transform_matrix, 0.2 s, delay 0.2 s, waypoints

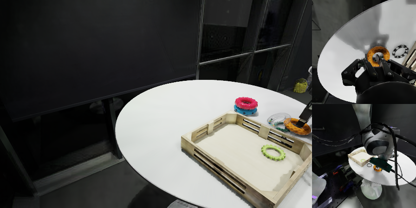R 484 -197 29, 15 6 -99, -11 99 4, 36. Camera 280 560 436, 77 -42 -47, -50 -86 -5
matrix: -0.981 -0.114 0.155 0.484 -0.106 0.993 0.057 -0.197 -0.160 0.040 -0.986 0.029; gripper: 0.036

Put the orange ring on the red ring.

matrix: -0.979 -0.119 0.163 0.493 -0.110 0.992 0.061 -0.200 -0.169 0.042 -0.985 0.021; gripper: 0.037
